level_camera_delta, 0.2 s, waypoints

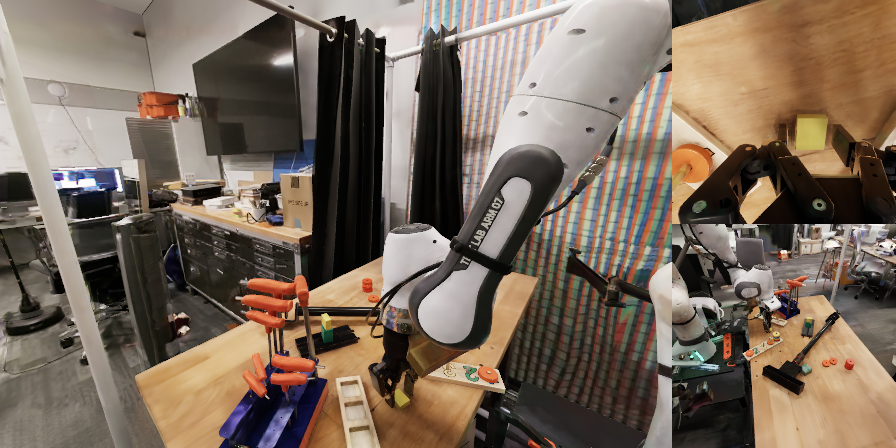R 115 458 439, 0 100 0, -86 0 -51, 41. Camera 474, -1 24 97, 100 2 0

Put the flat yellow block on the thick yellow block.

R500500500500500500496
